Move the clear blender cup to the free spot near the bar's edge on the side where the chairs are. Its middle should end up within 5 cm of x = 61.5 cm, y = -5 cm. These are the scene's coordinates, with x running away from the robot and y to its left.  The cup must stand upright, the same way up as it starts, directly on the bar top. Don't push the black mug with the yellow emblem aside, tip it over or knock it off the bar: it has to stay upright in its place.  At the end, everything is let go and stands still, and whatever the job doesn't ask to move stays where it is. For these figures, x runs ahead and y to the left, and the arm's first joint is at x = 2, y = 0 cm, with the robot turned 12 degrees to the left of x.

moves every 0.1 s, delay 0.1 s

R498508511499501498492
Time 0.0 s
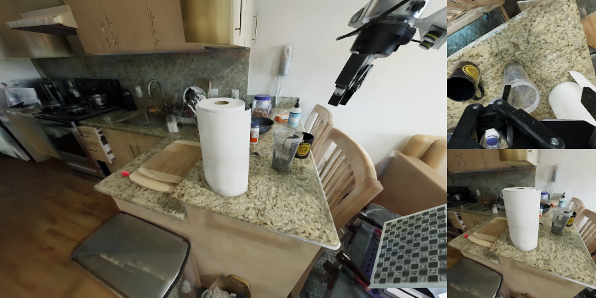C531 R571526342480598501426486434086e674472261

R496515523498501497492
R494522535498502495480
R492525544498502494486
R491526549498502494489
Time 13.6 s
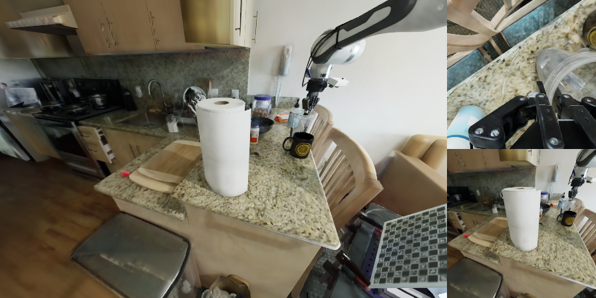C531 R603562427495600494420492440010e637474318

R498505507
R499505506
R500504504
R500503503
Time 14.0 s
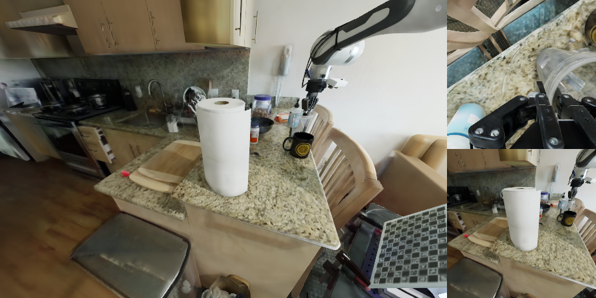C531 R603562428495600495421492439010e637475318

R500503502
R499502501
R499502501
R499502501
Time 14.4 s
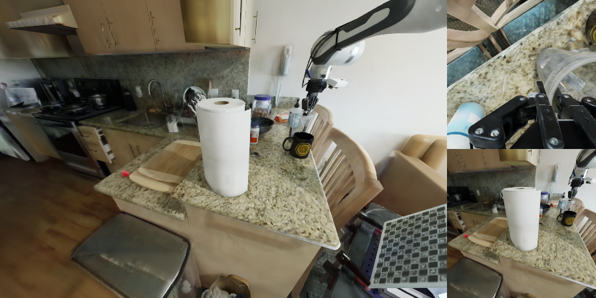C531 R603562429494600495421492439010e638475318

R500502501500501500534
R500502501500501500534
R500502501500501500533
R500499500500500500524
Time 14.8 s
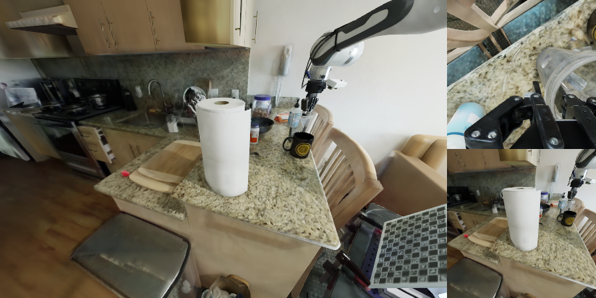C531 R602564429494600495421492439024e637475319

R500494499500500500516
R500491499500500500507
R500483498
R501475497
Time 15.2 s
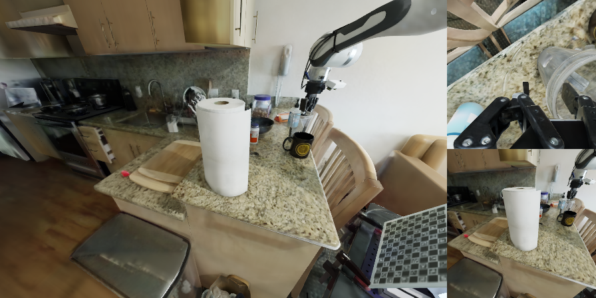C531 R602564430494600495421492439045e637475319

R501458496
R502444493
R503440492
R505442491
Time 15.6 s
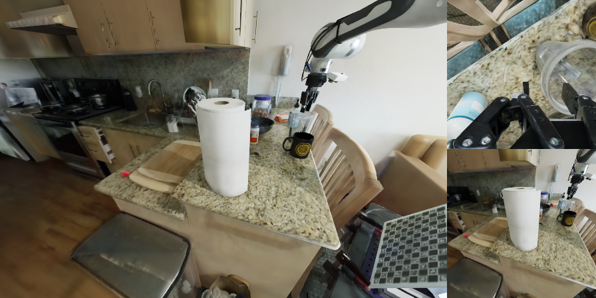C531 R601554431493600496422492438045e637475319

R505460492
R506477492498502498500
R505490492498502498500
R505496492497502498500
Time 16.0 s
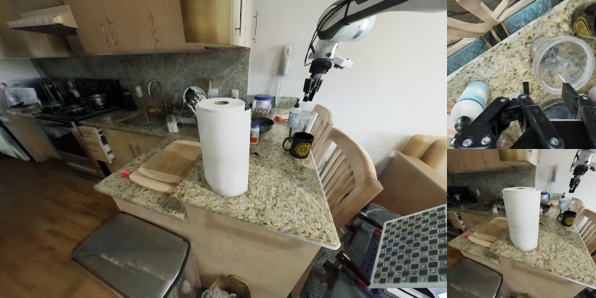C531 R601543431492600497422492438045e638474318

R506496492497502498500
R505496492497502498500
R505496494498501498500
R504496496
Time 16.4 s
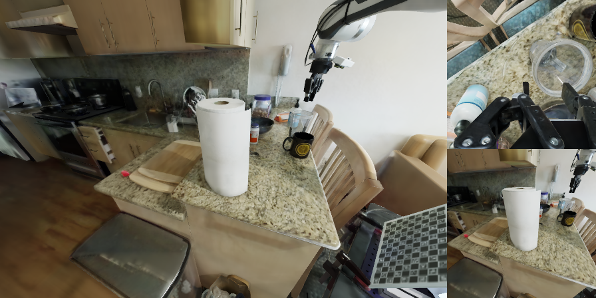C531 R601543430493600495421491439045e638474318

R504497498
R503498499
R502499499
hold
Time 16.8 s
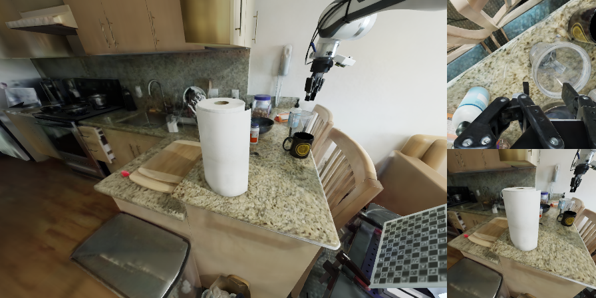C531 R602542429494600495421492439045e638474318

hold
hold
hold
hold
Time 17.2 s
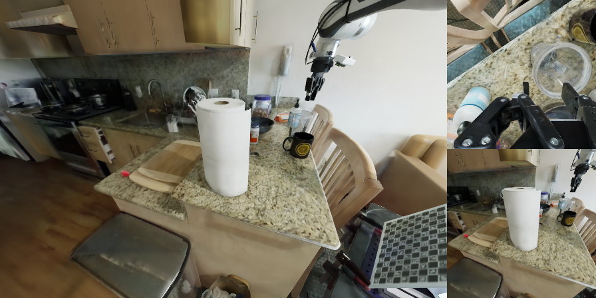C531 R603542429494600495421492439045e638474318

hold
hold
hold
hold
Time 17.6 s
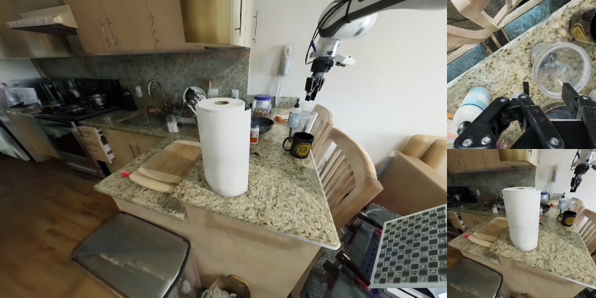C531 R603542429494600495421492439045e638474317

hold
hold
hold
hold
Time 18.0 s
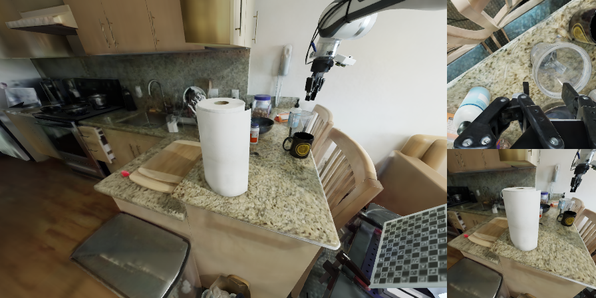C531 R603542429494600495421492439045e638474317

done
